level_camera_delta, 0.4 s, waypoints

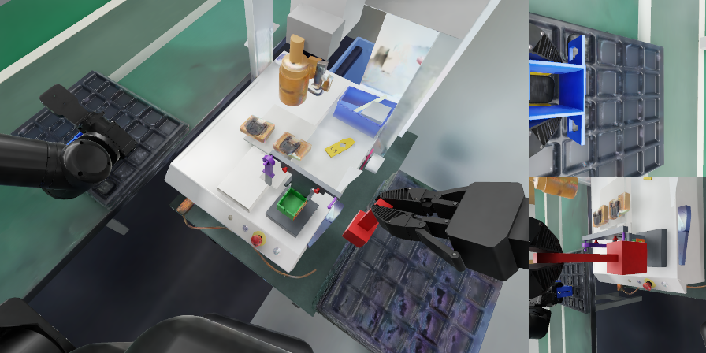R 165 357 125, -53 73 43, -62 1 -79, 10. L -444 604 395, -59 70 40, 56 1 83, 50. Camera 711, 0 90 44, 100 0 0

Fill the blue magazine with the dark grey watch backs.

R500500500500500500490 L487501495500499500487
